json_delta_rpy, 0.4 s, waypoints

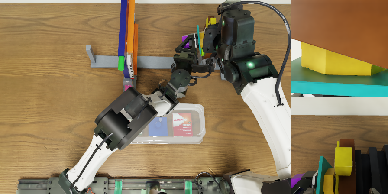R 437 -178 292, 82 -1 -57, -1 -100 0, 35. L 476 -133 161, 95 -30 11, 2 -30 -95, 48. Camera 22 31 890, 33 -1 -94, 0 -100 1

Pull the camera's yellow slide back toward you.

{"right": {"position": {"x": 0.0, "y": 0.0, "z": 0.2}, "grip": 0.36}, "left": {"position": {"x": 5.6, "y": 7.3, "z": 12.6}, "rotation": {"roll": -1.2, "pitch": -0.2, "yaw": 0.3}, "grip": 0.38}}
